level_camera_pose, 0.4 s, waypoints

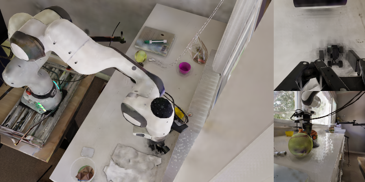R 73 995 350, -1 100 0, 62 1 -78, 48. Camera 1009, 0 85 53, 100 0 0
R518749338499600500562501422048

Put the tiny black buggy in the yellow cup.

R518749338500600500563500422049
